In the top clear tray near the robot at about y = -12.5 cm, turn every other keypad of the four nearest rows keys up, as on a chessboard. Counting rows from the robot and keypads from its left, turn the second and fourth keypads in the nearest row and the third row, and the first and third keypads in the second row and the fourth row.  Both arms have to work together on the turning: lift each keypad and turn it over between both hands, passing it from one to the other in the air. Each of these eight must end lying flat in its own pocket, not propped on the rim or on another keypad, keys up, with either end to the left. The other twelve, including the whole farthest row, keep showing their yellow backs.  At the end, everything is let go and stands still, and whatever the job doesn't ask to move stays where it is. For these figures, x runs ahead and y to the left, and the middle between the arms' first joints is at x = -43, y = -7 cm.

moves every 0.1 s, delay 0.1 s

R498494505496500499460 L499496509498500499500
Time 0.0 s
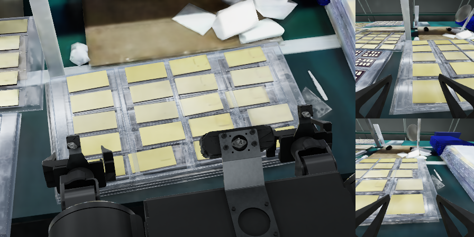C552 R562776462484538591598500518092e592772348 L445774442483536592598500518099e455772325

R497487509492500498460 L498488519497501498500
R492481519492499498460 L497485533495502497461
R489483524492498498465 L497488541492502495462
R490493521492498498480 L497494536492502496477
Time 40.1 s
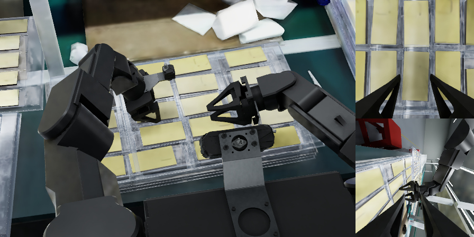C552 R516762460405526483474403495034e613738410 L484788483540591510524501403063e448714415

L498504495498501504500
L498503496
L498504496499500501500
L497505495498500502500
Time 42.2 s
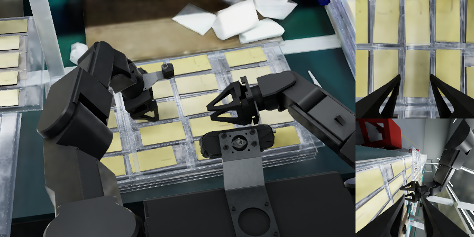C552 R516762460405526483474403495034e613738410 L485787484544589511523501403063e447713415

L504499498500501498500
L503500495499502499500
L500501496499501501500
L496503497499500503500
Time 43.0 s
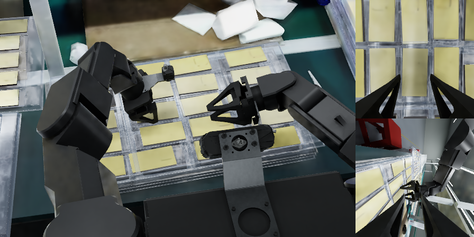C552 R516762460405526483474403495034e613738410 L484788482540591508522499402063e447713415

L497503497499500502500
L494503496498501504500
L496502497
L494503497499500503500
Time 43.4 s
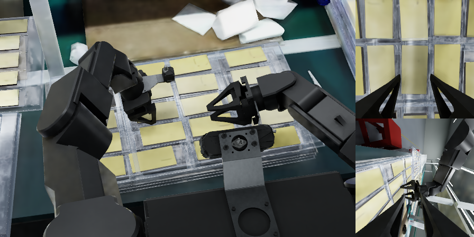C552 R516762460405526483474403495034e613738410 L482788482536593508521500402063e447713415

L492505496498500505500
L500500500500500500500
L500500500500500500500
hold
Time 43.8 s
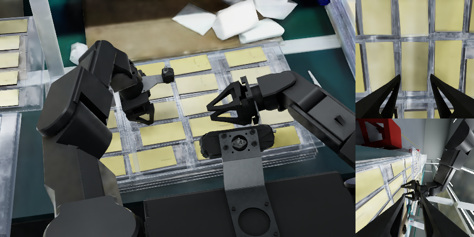C552 R516762460405526483474403495034e613738410 L481788482534594507521500402063e447713415

hold
L500501499500500500484
L500501499500500500484
L500501499500500500492
L500501499499500499495
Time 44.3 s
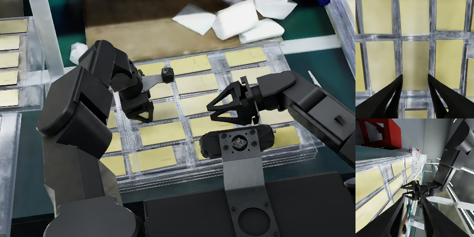C552 R516762460405526483474403495034e613738410 L481788482534594507521500402053e447712415

L500501499499500499495
L499501500500500501495
L500496501500500501505
L501490502
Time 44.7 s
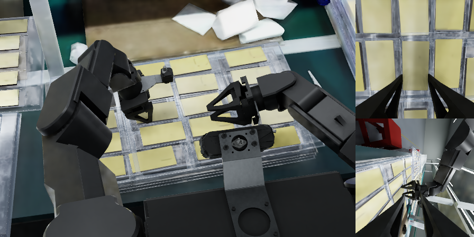C552 R516762460405526483474403495034e613738410 L480788481532595506521500402053e447712415

L500483506
L499476509
L506471499502500496500
L512469489503500495500
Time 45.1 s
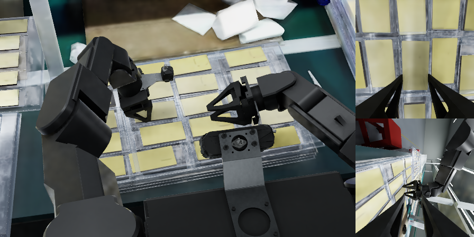C552 R516762460405526483474403495034e613738410 L480782481530595504522497402053e444716412

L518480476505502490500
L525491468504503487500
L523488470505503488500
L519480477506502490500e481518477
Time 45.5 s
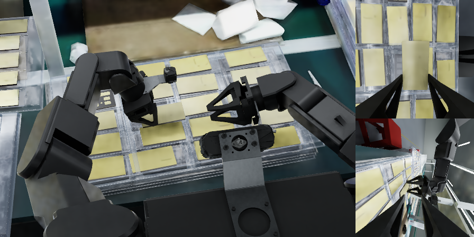C552 R516762460405526483474403495034e613738410 L487779468543590505520495402053e435728402

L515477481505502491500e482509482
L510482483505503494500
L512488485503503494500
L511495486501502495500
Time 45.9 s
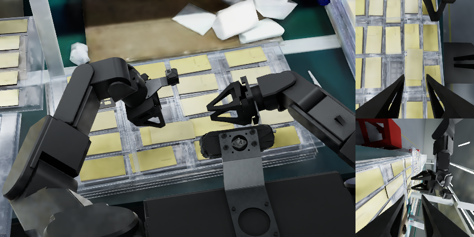C552 R516762460405526483474403495034e613738410 L492772461552585508518498402046e429734395

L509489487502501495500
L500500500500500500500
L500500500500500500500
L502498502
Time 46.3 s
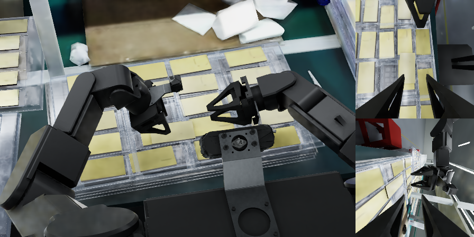C552 R516762460405526483474403495034e613738410 L491773459552585507519497402046e429736392

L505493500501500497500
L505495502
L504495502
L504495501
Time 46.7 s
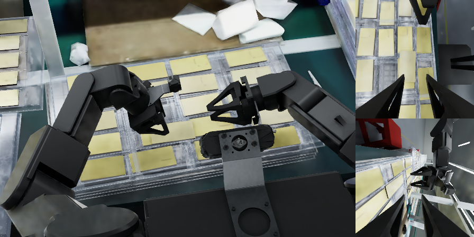C552 R516762460405526483474403495034e613738410 L492772459553584508519497402046e429736392

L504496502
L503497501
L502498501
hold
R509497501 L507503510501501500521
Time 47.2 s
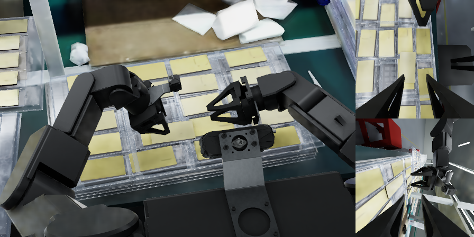C552 R516762460405526483474403496034e614738410 L493772460553584508518498402051e430735394

R518493503 L513508519501501500521
R517494504 L517511524500500499511
R510496504 L516509522
R501498501 L510509517500500499500
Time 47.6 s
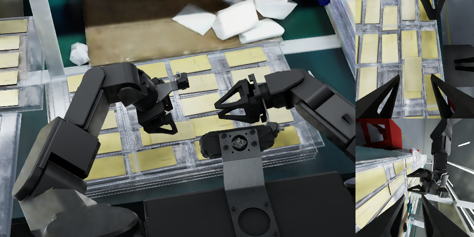C552 R521761461405527484474404496034e616737409 L498776467554584509516501401066e435734398

R499497500 L505508512
L504508505
L502508501
L502509498
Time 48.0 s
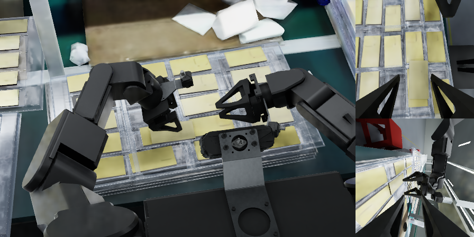C552 R521761461405527483474404496034e617736409 L499778469554583510517501401066e438733400

L502508499
L502509498
L503511496
L503511495
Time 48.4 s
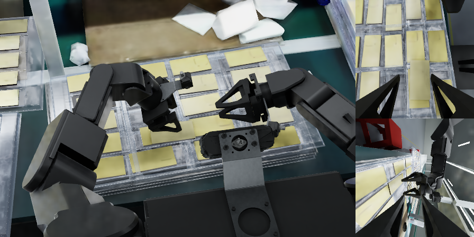C552 R521760461405526483474404496034e617736409 L499780469554583511517502401066e438734400

L503510495
L503508497
L503506498
L503505498
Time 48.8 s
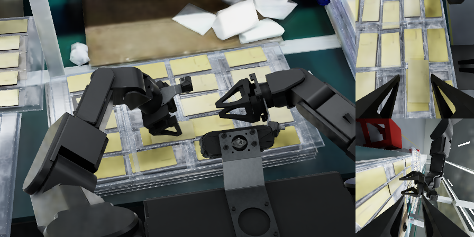C552 R521760461405526483474404496034e617736409 L499781469554583511517502401066e438734400

L503505498
L503505498
L503505498
L503505497
L502504498
L501502499
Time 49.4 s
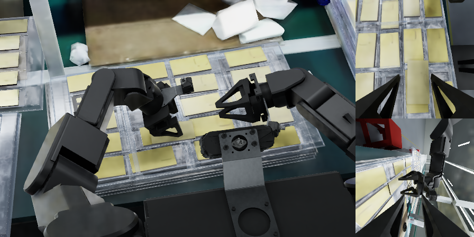C552 R521760461405526483474404496034e617736409 L500782468554583510517501401066e439735400

L500501500
hold
hold
L498501498500501502500
L496503497499502504500
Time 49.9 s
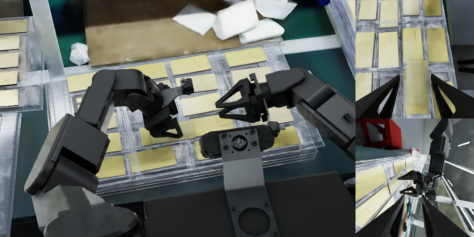C552 R521760461405526483474404496034e617736409 L499783468554584510517501401066e439735399

L495502496499502504500
L496501498500501503500
L495501498500501503500
L492502499500501505500
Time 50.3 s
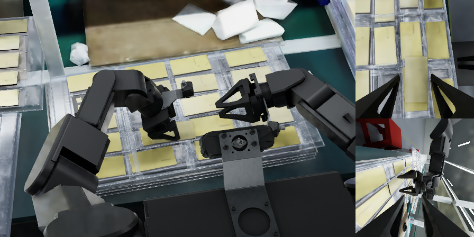C552 R521760461405526483474404496034e617736409 L498784467549587508515500401066e439735400

L491502499499500505500
L492501500500500504500
L492500500500500503500
L490501499500500505500
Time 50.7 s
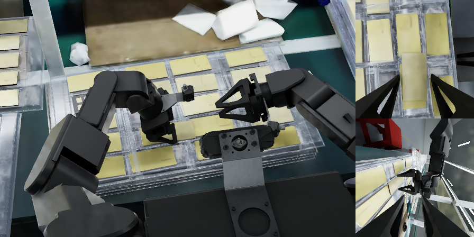C552 R521760461405526483474404496034e617736409 L496786466544590506514500401066e439735400

L489502499500500505500e494492502
L493499500e494492503
L488498501501501505500
L485499502500500505500
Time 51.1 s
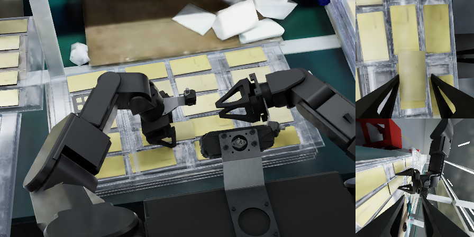C552 R521760461405526483474404496034e617736409 L495788465539592504513499401066e439734400

L487499501500500504500
L487499502500499504500
L487499501500499504500
L488499501
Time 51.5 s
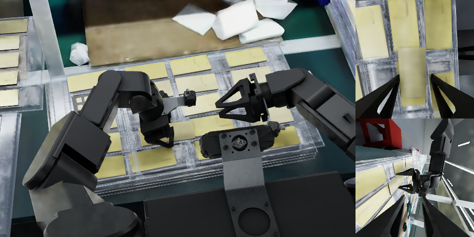C552 R521760461405526483474404496034e617736409 L494788465535594504512500401066e439733401

L490499501
L490499501
L490499501
L490498501
L492499501
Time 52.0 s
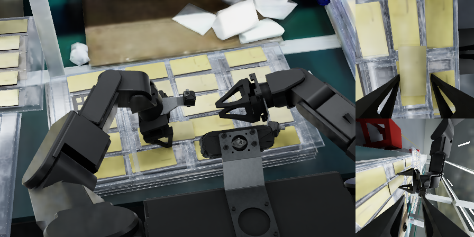C552 R521760461405526483474404496034e617736409 L492788465534594504513500401066e438733401

L496499500
hold
hold
hold
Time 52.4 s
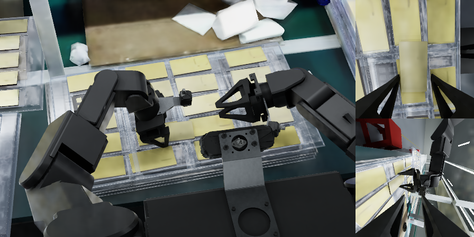C552 R521760461405526483474404496034e617736409 L491788465534594504513500401066e437732401

L500500500500500500480
L500500500500500500480
L500500500500500500491
L500500500500500500495
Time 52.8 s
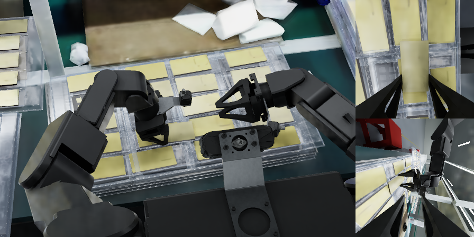C552 R521760461405526483474404496034e617736409 L491788465534594504513500401053e437732401

L500500500500500500495
L500500500500500500494
L499495502500500500505
L498490503
L497482508
L498477511
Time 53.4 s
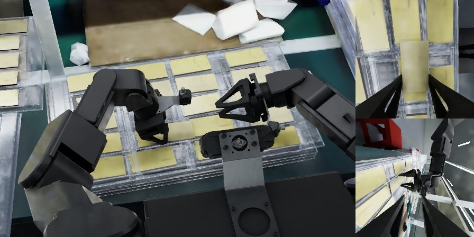C552 R521760461405526483474404496034e617736409 L490784466533594503514499401053e436731401

L502473504502499496500
L505472495502499493500
L502484494502500496500
R494503499 L505491490502499494500
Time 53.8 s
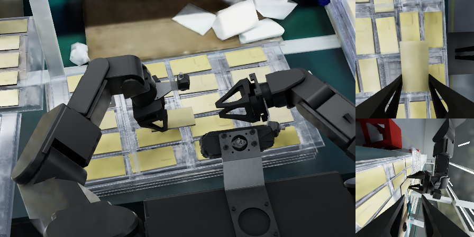C552 R521760461405526483474404496034e616737409 L491775465538592505514500401053e433729400

R489505498 L509491487501498491500e486505487
R487506497 L508490485502499491500e484504487
R487507496 L501492488502500496500
R493506498 L506495493501501496500
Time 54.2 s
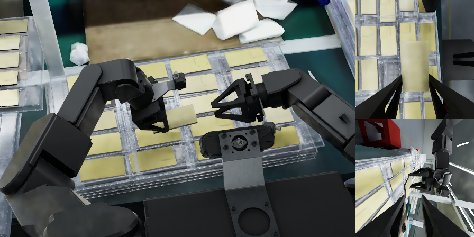C552 R517760461404525484476403495034e615737410 L492771461547588508517500401053e428731396

R497506498 L508498493501501497500
R498506499 L506496494500500497500
R498506499 L506495493500500496500
R498506499 L503496494501499497500
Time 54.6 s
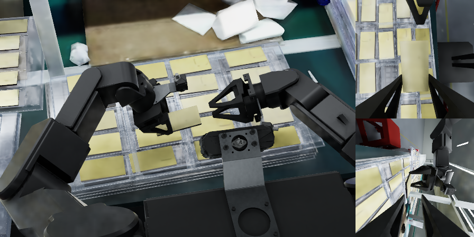C552 R517760460405525484476403495034e614738410 L494770459550586508517500401053e427732394

R498505498 L503495494501499496500e492499494
R499505499 L504494494501500496500e492498495
R500503500 L500497496
R501503500 L503498498
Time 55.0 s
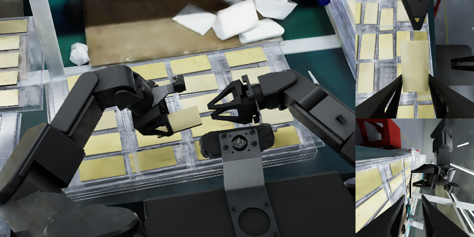C552 R516761460405525483475403495034e614738410 L494769457553584509518500402053e425732393

L503499499
L502499500
L502499500
L502499500
L502499500
L502499500
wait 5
R489503500501499500500
R480505500503498501500
